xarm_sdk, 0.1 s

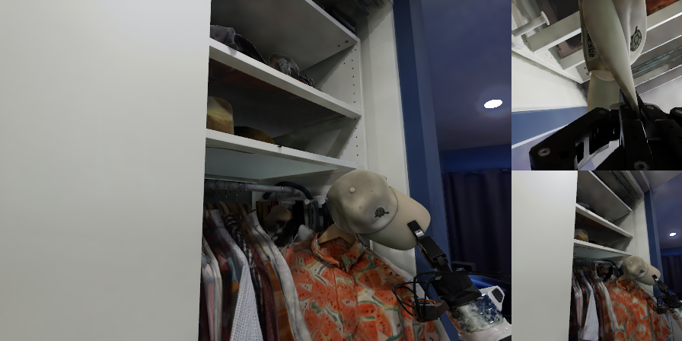R 404 -47 786, 43 16 89, -61 77 16, 4. Camera -11 579 821, 89 -43 16, -44 -90 0
arm.set_servo_cartesian([404.4, -46.7, 786.2, 10.1, 25.9, 42.9])
arm.set_gripper_position(38)

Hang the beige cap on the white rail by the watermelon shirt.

arm.set_servo_cartesian([399.1, -56.3, 790.1, 9.5, 23.6, 40.7])
arm.set_gripper_position(3)
